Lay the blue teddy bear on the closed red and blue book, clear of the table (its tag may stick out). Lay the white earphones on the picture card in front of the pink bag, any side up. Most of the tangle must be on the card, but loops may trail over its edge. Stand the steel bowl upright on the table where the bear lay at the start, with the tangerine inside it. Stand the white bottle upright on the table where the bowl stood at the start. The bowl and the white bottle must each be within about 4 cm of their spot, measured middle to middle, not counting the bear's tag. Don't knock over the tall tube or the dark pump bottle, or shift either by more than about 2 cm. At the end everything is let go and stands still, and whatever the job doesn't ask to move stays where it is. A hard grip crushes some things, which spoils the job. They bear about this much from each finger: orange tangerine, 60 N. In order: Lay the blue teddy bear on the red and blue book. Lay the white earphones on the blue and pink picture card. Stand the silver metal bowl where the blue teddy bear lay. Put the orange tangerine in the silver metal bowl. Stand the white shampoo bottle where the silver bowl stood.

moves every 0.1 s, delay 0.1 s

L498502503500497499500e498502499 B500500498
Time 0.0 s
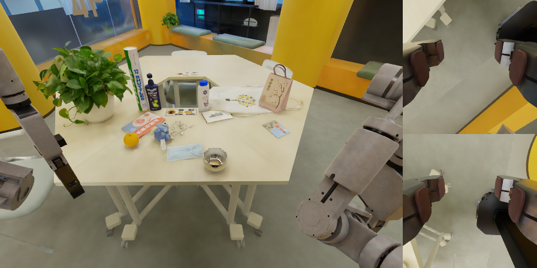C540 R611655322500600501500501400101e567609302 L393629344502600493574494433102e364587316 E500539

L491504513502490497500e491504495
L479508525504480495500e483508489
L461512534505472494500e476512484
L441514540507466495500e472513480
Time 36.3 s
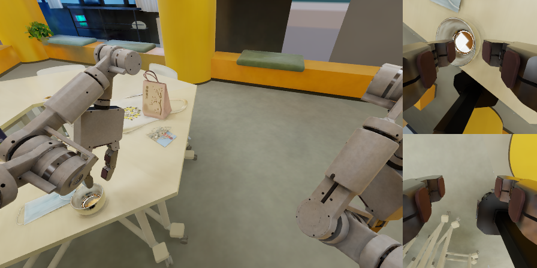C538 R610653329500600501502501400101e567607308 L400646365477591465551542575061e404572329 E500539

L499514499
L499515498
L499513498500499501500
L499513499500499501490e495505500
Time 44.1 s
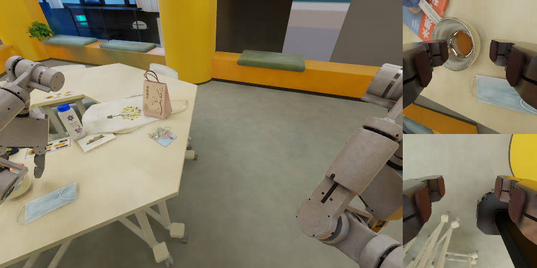C538 R610653329500600501502501400101e567607308 L318649377461590481581543540094e360578321 E500539

L502486501
L500485501
L500491500
L500491500
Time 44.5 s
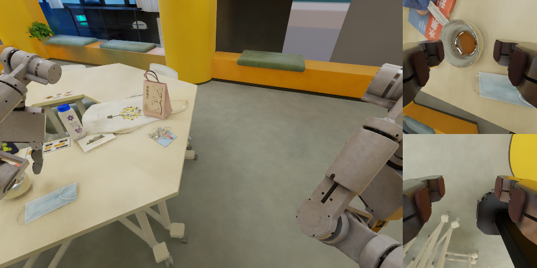C538 R610653329500600501502501400101e567607308 L318644377461590481581543540101e361574322 E500539

L500488500
L500485501
L500486501
L501486500
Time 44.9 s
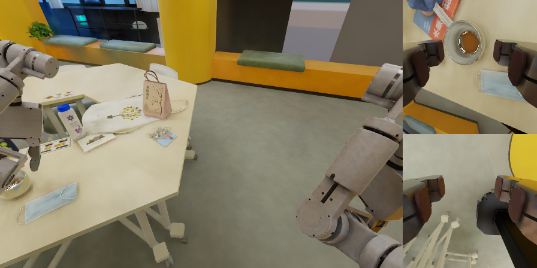C538 R610653329500600501502501400101e567607308 L318639377461590481581543540101e362571322 E500539

L500491500
L500497501
hold
hold
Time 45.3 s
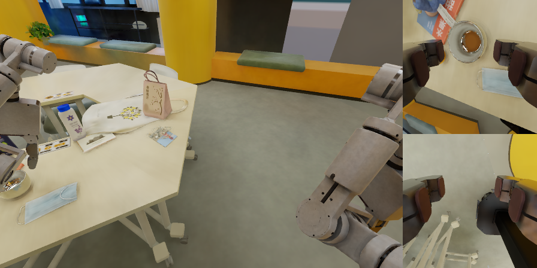C538 R610653329500600501502501400101e567607308 L318636377461590481581543540101e362569323 E500539

hold
L498503497502497499500e494505497
L490511489505489496500e483513491
L478518478509479494500e472522482
L466519467513471493500e462530473
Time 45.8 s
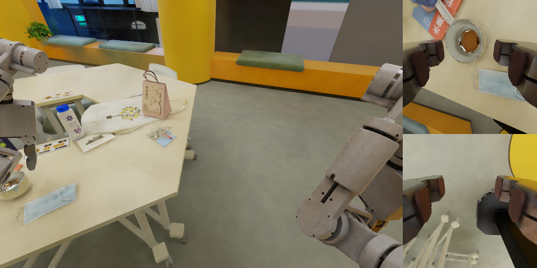C538 R610653329500600501502501400101e567607308 L315639374467593482577538551101e357572320 E500539

L455514459516464493500e457533465
L445505453517460495500e456529460
L441495450517461498500e460524458
L444488452516465500500e466519461
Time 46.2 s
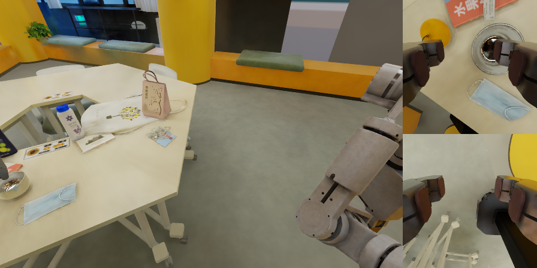C538 R610653329500600501502501400101e567607308 L296642356482598492540515591102e341583306 E500539

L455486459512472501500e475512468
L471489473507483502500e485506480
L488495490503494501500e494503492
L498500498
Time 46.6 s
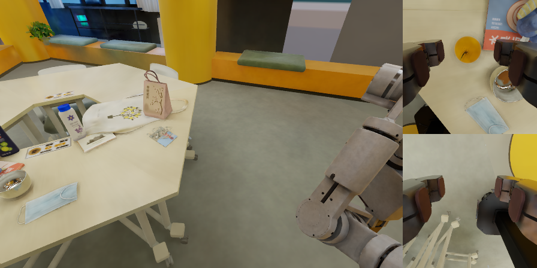C538 R610653329500600501502501400101e567607308 L280637342482598501506501600102e332588295 E500539

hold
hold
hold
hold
